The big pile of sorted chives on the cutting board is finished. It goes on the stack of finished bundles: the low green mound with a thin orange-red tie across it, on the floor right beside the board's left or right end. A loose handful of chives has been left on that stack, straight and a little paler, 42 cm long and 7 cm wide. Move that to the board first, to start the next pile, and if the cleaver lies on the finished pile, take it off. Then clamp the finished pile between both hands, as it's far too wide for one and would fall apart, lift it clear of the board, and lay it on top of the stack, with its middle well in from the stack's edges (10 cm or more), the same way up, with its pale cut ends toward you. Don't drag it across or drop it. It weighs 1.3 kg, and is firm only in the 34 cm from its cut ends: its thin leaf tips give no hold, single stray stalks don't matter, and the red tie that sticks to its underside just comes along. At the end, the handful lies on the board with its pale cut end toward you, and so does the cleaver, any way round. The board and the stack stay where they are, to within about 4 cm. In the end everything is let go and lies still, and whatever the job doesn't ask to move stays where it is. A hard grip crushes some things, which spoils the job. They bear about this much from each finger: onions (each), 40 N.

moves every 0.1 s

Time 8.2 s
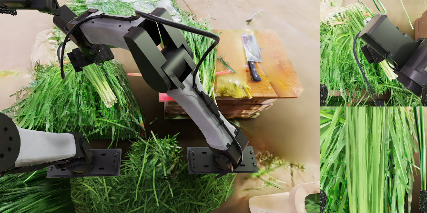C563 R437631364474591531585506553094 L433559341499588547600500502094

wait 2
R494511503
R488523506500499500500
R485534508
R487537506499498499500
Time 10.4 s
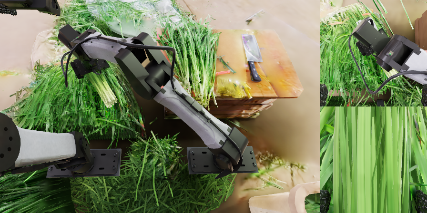C563 R428650371473591531584507553084 L433559341499588547600500502094

R501502498499498499490
R501503497499498499490
R501503497499498499490
R501503497499498499490
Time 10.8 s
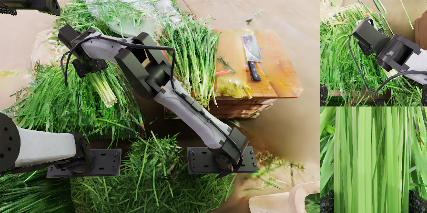C563 R428650371473591532584507554070 L433559341499588547600500502094

R501503497499498499490
R501503497498499499490
R502502498499499499490
R502502498499500499490
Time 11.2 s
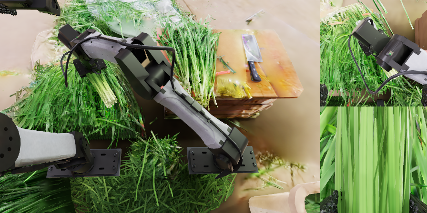C563 R428650371473591531584507554062 L433559341499588547600500502094

R502502499499500499495
R502502499499500499495
R502502499499500499495
R502502499499500499505
R502502499
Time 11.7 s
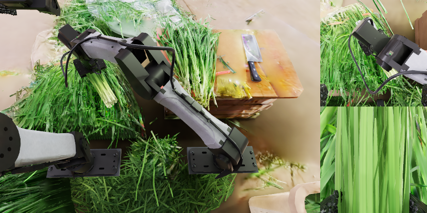C563 R428650371473591531584506554062 L433559341499588547600500502094

R502502499
R502502499
R502502499
R502502499
R502502499
R501502499
R501501499
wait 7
R506480500
R510458500
R515438499
R518418497
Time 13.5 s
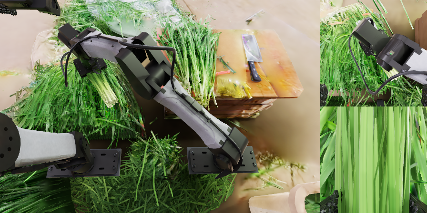C563 R430649369475593529583505555062 L433559341499588547600500502094

R516421499
R507427505504501504500
R506415511507501508500
R500419515509501510500
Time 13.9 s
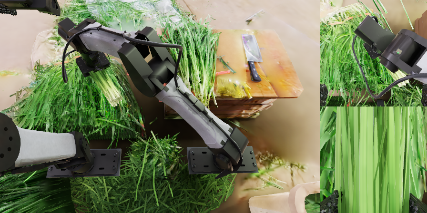C563 R436644366482596521583503555062 L433559341499588547600500502094

R498421516509501510500
R492427518511502512500
R488432519511502512500
R486432519512502513500
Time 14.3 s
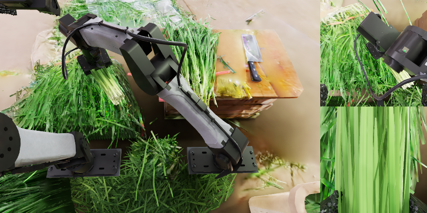C563 R438642365484597520583503555062 L433559341499588547600500502094

R486432519512502513500
R495414519512502513500
R496418518511501512500
R512416516510501510500
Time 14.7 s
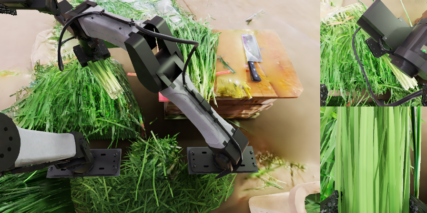C563 R438629368478594525583505555062 L433559341499588547600500502094

R527424512507501507500
R525445507505500505500
R515464504504500504500
R501479503503499504500
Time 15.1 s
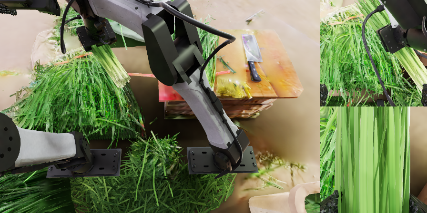C563 R446615371476593528585506553062 L433559341499588547600500502094

R495488499503498503500
R494489499503498503500
R493489499503498503500
R493487500503499503500
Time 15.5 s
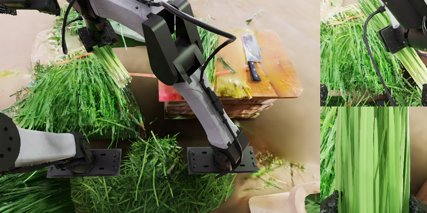C563 R447616371477593527584505553062 L433559341499588547600500502094

R492485501503499504500
R492485501503499504500
R493486501503499504500
R493488502503499504500
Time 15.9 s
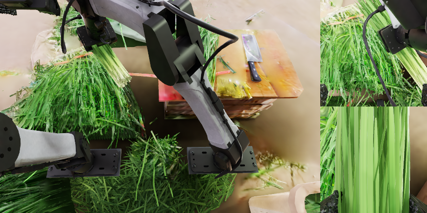C563 R446614371475593528584506554062 L433559341499588547600500502094

R494491502503500503500
R497497502
R500503501
R501505500
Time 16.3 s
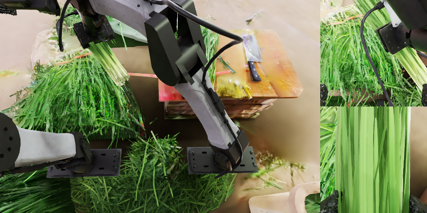C563 R445611371472591530583507555062 L433559341499588547600500502094

R502506500
R502506500
R502505500
R501504500
